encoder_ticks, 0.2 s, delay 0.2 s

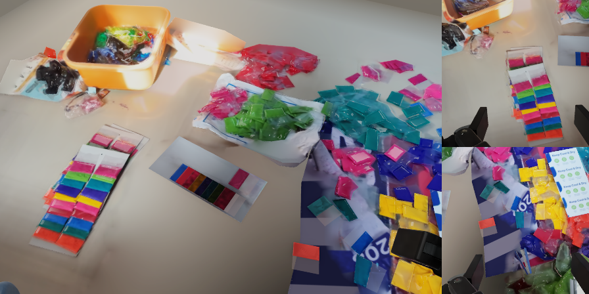R joints -74 -60 -112 -72 82 14, 411 -366 408, 45 -2 -89, 0 -100 2, 88. L joints -45 -53 -110 -83 71 41, 373 373 437, 50 3 -87, 0 -100 -4, 88. Camera 196 -186 770, 55 27 -79, 44 -90 0
1205,1363,779,1223,2984,2202,88,1537,1450,791,1098,2851,2516,88

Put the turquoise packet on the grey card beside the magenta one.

1153,1090,788,1343,3029,2151,88,1537,1450,791,1098,2851,2516,88
